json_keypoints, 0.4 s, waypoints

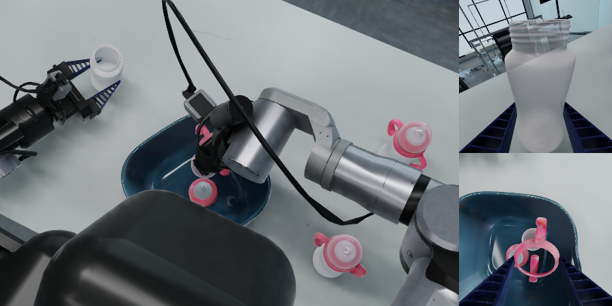R 353 96 131, 11 41 -91, 93 -37 -6, 64. L 419 382 90, 91 -39 -13, -41 -87 -26, 60. Camera 90 -62 1037, 28 14 -95, 44 -90 0
{"right": {"points": [339.9, 47.0, 239.4, 313.9, 111.4, 132.9, 391.7, 80.3, 128.2]}, "left": {"points": [310.0, 428.4, 105.9, 403.0, 346.8, 79.6, 435.8, 416.4, 100.3]}}

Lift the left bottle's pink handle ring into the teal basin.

{"right": {"points": [345.3, 56.0, 235.8, 331.8, 107.3, 126.0, 371.9, 90.9, 122.0]}, "left": {"points": [295.8, 441.2, 97.0, 401.3, 383.3, 78.9, 415.0, 419.9, 85.1]}}
